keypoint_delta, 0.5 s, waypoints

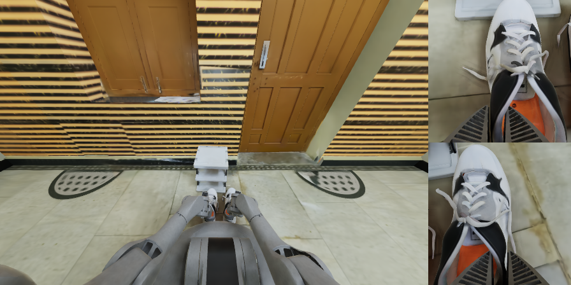R 149 881 458, 10 93 35, 96 -1 -27, 18. L -62 882 454, -1 93 38, 100 4 -8, 20. Base. Camera 985, 0 55 84, 100 0 0

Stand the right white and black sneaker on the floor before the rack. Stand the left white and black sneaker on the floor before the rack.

R500502511517499498481499508 L501503505479500502519502499 B500500500
